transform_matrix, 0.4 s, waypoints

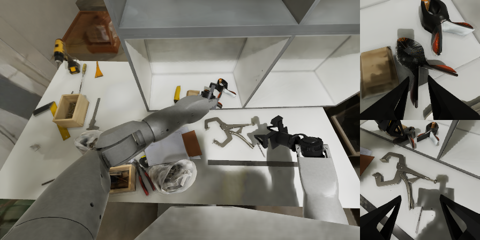R 448 -356 114, 61 35 -71, 50 -87 0, 85. L 670 -114 59, 52 -22 -83, -38 -93 1, 40. Base. Head 0 62. Camera 159 60 797, 47 0 -88, 0 -100 0
right matrix: 0.619 0.499 0.606 0.448 0.356 -0.866 0.350 -0.356 0.700 -0.001 -0.714 0.114; gripper: 0.085
left matrix: 0.769 -0.379 0.515 0.670 -0.309 -0.925 -0.219 -0.114 0.560 0.009 -0.828 0.059; gripper: 0.040
base: 0.000 0.000 0.000
head: -0.001 1.084

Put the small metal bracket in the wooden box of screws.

right matrix: 0.619 0.499 0.606 0.448 0.355 -0.867 0.350 -0.356 0.700 -0.001 -0.714 0.114; gripper: 0.086
left matrix: 0.759 -0.377 0.531 0.642 -0.306 -0.926 -0.220 -0.104 0.575 0.005 -0.818 0.090
